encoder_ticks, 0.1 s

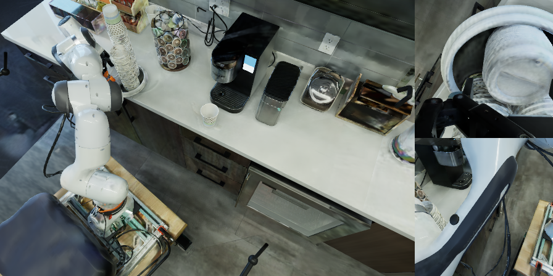R joints 24 33 38 -89 -39 106 117, 445 502 94, 19 -22 -96, 71 71 -3, 88. Camera 36 -515 1198, 36 30 -89, 65 -76 1
2324,2426,2483,1033,1603,3259,3379,88

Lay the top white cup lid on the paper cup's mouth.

2338,2435,2472,1058,1590,3256,3374,88
